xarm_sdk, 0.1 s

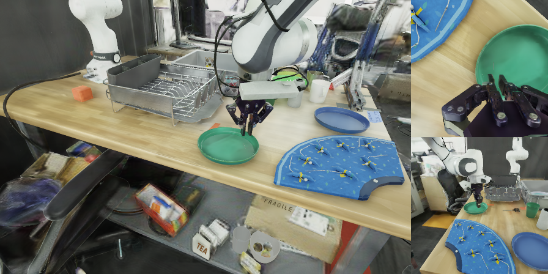R 654 146 56, 0 0 -100, 31 95 0, 16. Camera 179 524 414, 75 -38 -54, -44 -90 2
arm.set_servo_cartesian([653.9, 146.0, 56.3, -179.9, 0.1, 162.1])
arm.set_gripper_position(153)

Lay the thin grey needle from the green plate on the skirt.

arm.set_servo_cartesian([659.6, 148.5, 40.1, -179.8, 0.0, 164.2])
arm.set_gripper_position(156)
